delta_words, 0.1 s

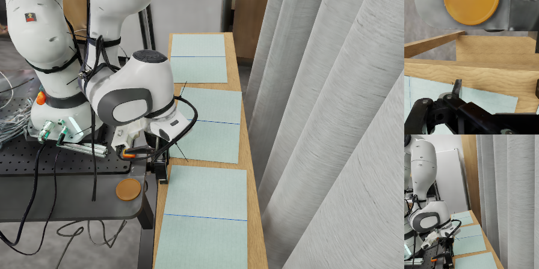R -101 715 432, 1 98 -20, -3 20 98, 88. Camera 748, 0 79 62, 100 0 0

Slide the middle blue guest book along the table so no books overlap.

R up 11 near 2 tipaway 0
